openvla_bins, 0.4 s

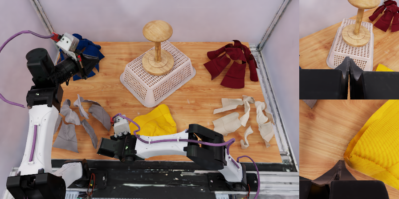R -112 195 952, -21 -17 96, 95 -26 16, 0. L -191 -142 778, 65 -61 46, 76 50 -40, 0. Camera 951, -2 -51 -86

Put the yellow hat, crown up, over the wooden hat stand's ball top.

126 119 134 129 133 134 0 127 128 127 134 124 133 0
